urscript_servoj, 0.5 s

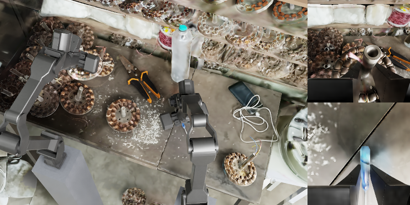R joints 23 102 59 -32 -3 -15, 321 -124 22, 21 15 -97, 62 -78 1, 11. L joints 0 63 66 -45 0 1, 318 273 268, 74 0 -67, -1 -100 -1, 13. Camera -371 -259 1313, 49 18 -86, 35 -94 0
servoj([0.4080, 1.7812, 1.0219, -0.5545, -0.0588, -0.2557]) # right
rq_move(222) # right
servoj([-0.0025, 1.0911, 1.1528, -0.7914, 0.0009, 0.0120]) # left
rq_move(218) # left

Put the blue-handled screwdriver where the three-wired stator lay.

servoj([0.4080, 1.7316, 1.0739, -0.6550, -0.0588, -0.2559]) # right
rq_move(255) # right
rq_move(255) # left
